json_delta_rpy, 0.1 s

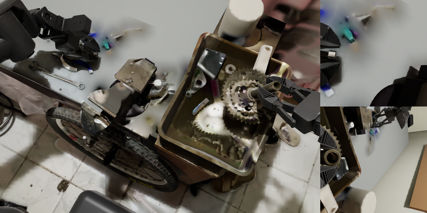R 581 -226 958, 34 84 -41, 93 -37 1, 29. L 542 309 753, 27 -39 -88, -93 -35 -12, 30. Camera 233 -100 1569, 28 13 -95, 46 -89 1

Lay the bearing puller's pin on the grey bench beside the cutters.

{"right": {"grip": 0.00}, "left": {"position": {"x": 0.1, "y": 0.0, "z": 1.4}, "grip": 0.33}}
